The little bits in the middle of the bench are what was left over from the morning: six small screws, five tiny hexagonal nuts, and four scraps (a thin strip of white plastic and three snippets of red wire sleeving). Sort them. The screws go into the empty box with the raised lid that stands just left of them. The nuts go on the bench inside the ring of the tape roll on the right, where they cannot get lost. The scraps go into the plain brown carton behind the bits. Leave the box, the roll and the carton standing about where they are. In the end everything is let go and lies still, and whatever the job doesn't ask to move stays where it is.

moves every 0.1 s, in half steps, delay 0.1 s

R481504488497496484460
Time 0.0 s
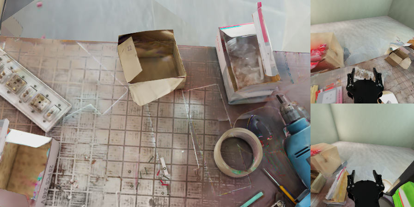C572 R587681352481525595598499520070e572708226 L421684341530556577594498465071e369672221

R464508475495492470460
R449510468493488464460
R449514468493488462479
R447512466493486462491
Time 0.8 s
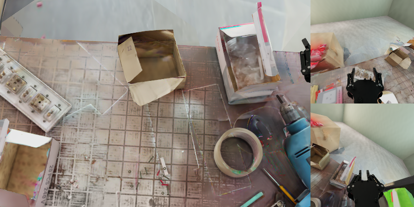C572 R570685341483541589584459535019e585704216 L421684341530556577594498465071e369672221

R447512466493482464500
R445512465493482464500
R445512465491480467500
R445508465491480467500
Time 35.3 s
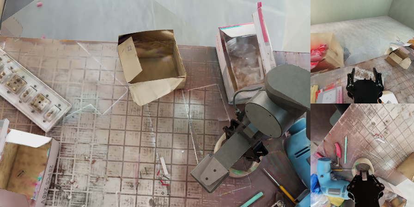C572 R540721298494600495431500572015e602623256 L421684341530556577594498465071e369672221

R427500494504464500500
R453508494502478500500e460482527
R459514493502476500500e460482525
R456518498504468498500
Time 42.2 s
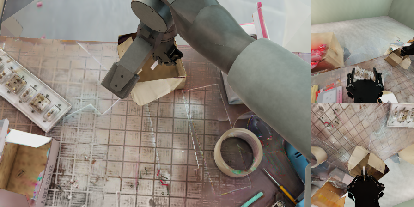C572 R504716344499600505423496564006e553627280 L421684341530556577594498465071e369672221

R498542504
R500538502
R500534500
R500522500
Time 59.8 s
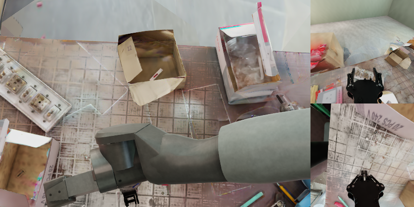C572 R488737283499600500478500598005e559634280 L421684341530556577594498465071e369672221

R504504502
R504504502
R504472502
R504440502
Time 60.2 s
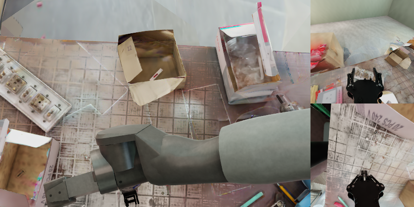C572 R488737282500600500478500598005e559633280 L421684341530556577594498465071e369672221

R496450504
R496480504e496478496
Re494490499
hold
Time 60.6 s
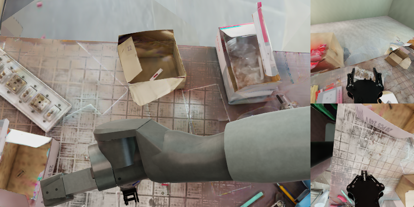C572 R488730283499600500478500598005e560628279 L421684341530556577594498465071e369672221

hold
hold
R529494508498494500496
R556486517498490500496
R568482526502492498496
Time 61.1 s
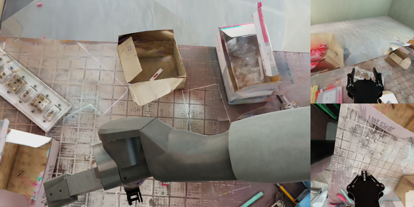C572 R491729283499600499475501597005e562625278 L421684341530556577594498465071e369672221

R566480522502492500496
R568480520500492500496
R572480524500492500496
R548486518
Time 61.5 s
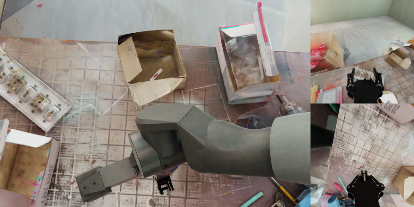C572 R504726287499600499468501595005e572617274 L421684341530556577594498465071e369672221

R548486516500494500496
R558484517498490502496
R564484521500492500496
R564484521500492500496
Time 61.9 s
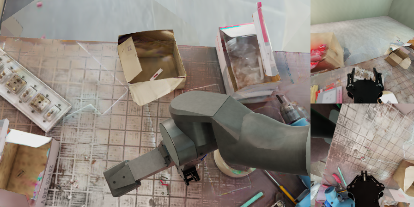C572 R517722291498600498461501592005e581612268 L421684341530556577594498465071e369672221

R568484520500488502496e561504467
R550488518500492502496e554516475
R543492512498494502496
R552490516500488502496
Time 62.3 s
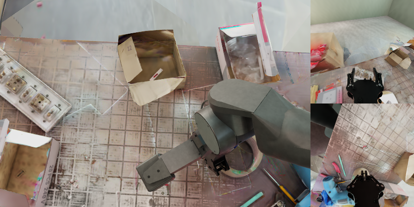C572 R527720294498600498454501589005e589612262 L421684341530556577594498465071e369672221

R560490521500486502496e551518468
R558492519500486502496e552528470
R545500514498488504496
R541506513498488504496
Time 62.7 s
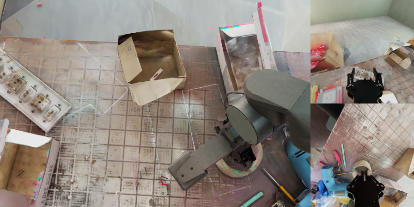C572 R538719297497600497444501583005e598615257 L421684341530556577594498465071e369672221

R531520509500486502496
R521528506500486502496e518534498
R508532499498492500496e514540505
R500530498
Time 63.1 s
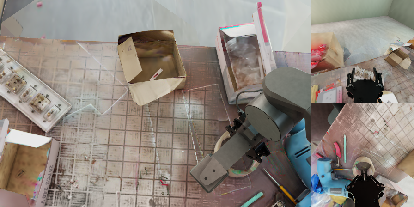C572 R543724299496600497436500577005e601619256 L421684341530556577594498465071e369672221

R496520498
R498516500
R498516500
R500516498e506522501
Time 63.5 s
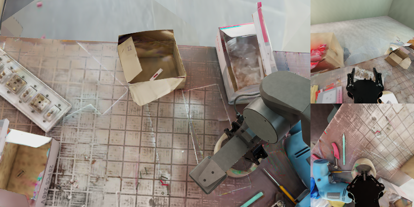C572 R543727298496600496436500577005e602622257 L421684341530556577594498465071e369672221

R500510500e508522499
R498510498
R498512500
R498514500
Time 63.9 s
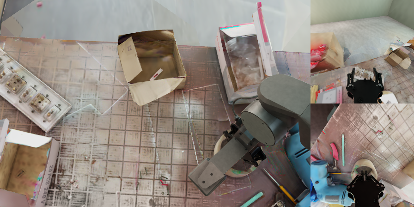C572 R543729298496600496436500577005e602625257 L421684341530556577594498465071e369672221

R500510502
R502504500
hold
hold
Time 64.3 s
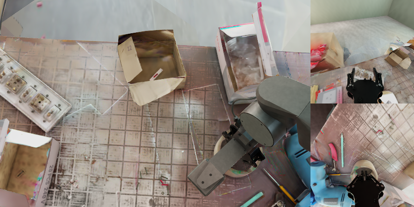C572 R543731298496600496436500577005e602626257 L421684341530556577594498465071e369672221

hold
R500498500500500500514
R500496502500500500507
R502468502
R504440504
R474440500502496502500
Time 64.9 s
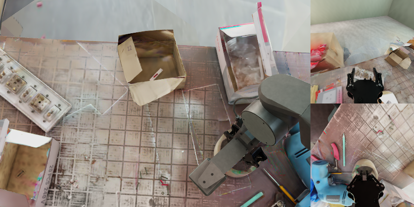C572 R543727298497600495436501577012e602625257 L421684341530556577594498465071e369672221

R445456493504490502500
R444472485502488500500
R442490483502490500500
R434506482502490500500
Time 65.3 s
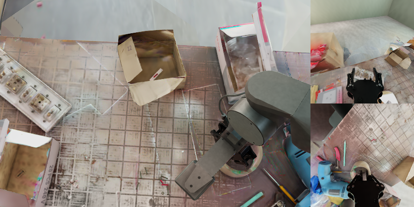C572 R535720296496600497432500574012e599621258 L421684341530556577594498465071e369672221

R436512479500490500500
R438516479500488500500e451494536
R434518480500486500500e445496539
R456514484500490498500
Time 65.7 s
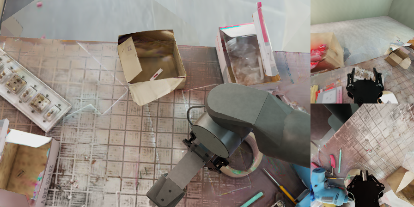C572 R522722293497600498427499568012e591620265 L421684341530556577594498465071e369672221

R455516486500490498500
R446520484500488500500
R440522481500486500500
R446520484502486500500
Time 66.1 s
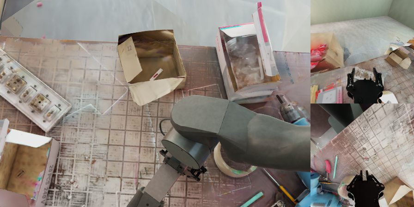C572 R512726290498600498422500562012e582621271 L421684341530556577594498465071e369672221

R451518486502486500500
R457518486500486498500
R459516489502486498500
R461514489502484500500
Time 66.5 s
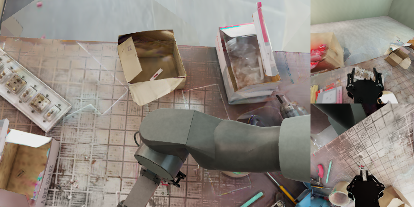C572 R503729287499600499416500554012e574624275 L421684341530556577594498465071e369672221

R465512489500486500500
R471510492500488500500
R482506496500492500500
R484504495500492500500
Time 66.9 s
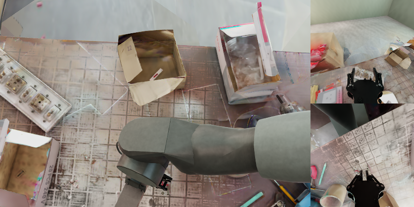C572 R498732285500600499411500547012e567625277 L421684341530556577594498465071e369672221

R484504495502490500500
R484506495502490500500
R490504497
R490504497
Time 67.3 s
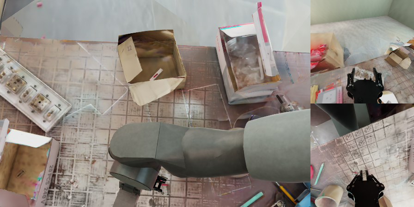C572 R495733284500600500409500541012e565625278 L421684341530556577594498465071e369672221

R486504497500498500500
R486504495
R490502499e496514504
R494500501e502512502
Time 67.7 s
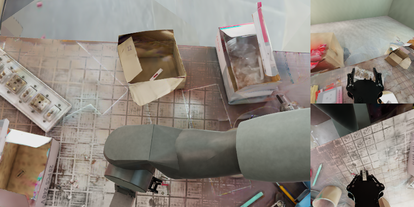C572 R493734284500600500408500540012e563626279 L421684341530556577594498465071e369672221

hold
hold
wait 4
R500506500
R500512498
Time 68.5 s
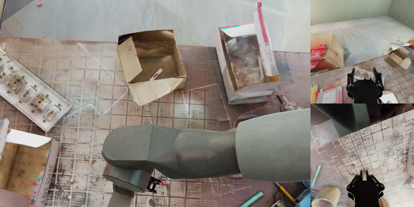C572 R492734284500600500408500540012e563628279 L421684341530556577594498465071e369672221

R502512498
R502514498
R500516500
R500514498
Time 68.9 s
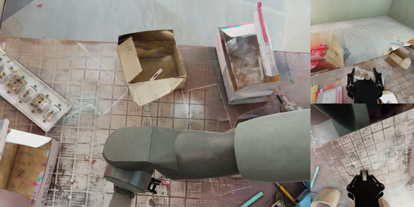C572 R492736284500600500408500540012e563629279 L421684341530556577594498465071e369672221

R502508498
Re504512502
Re504510502
hold
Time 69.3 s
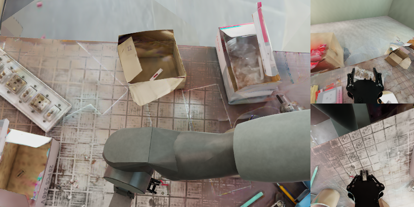C572 R492737284500600500408500540011e563630279 L421684341530556577594498465071e369672221

hold
hold
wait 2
R500504498498498500489
R500504498498498500489
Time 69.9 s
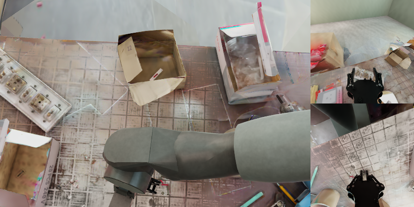C572 R492737284500600500408500540008e563631279 L421684341530556577594498465071e369672221

hold
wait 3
R502470500
R502440500
R496452502
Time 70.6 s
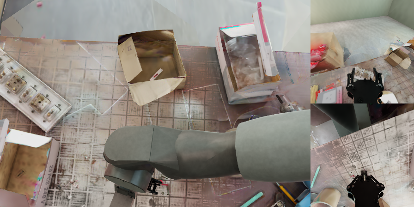C572 R493734283500600499408501540004e563630279 L421684341530556577594498465071e369672221

R496480502
R498496498
hold
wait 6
R472490502503506506497
